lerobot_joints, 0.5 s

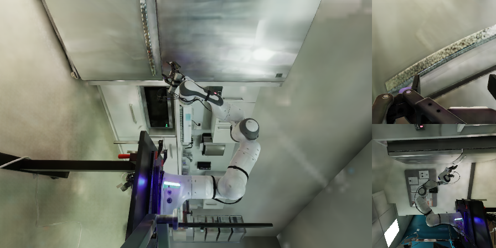R joints 1 54 5 -107 7 202 29, 742 56 -16, 64 5 -76, 43 80 42, 87. Camera -10 835 131, 40 -92 0, 0 0 100
{"j1.pos": 1.1, "j2.pos": 54.0, "j3.pos": 4.5, "j4.pos": -107.4, "j5.pos": 7.4, "j6.pos": 201.6, "j7.pos": 28.7, "grip.pos": 100}

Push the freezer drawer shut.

{"j1.pos": 1.8, "j2.pos": 54.0, "j3.pos": 4.0, "j4.pos": -107.6, "j5.pos": 7.8, "j6.pos": 201.5, "j7.pos": 28.7, "grip.pos": 100}
